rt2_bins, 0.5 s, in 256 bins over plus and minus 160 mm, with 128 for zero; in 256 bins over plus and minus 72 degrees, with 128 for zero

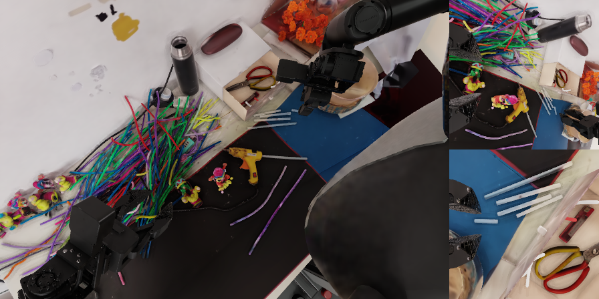R 270 -246 52, 15 -12 -98, 56 -81 18, 31. L 304 261 213, 20 -68 -71, -96 -29 0, 49. Camera 159 195 754, 23 -21 -95, -68 -73 0

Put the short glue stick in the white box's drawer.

0 130 128 127 128 127 129 167 128 128 128 128 128 128 116
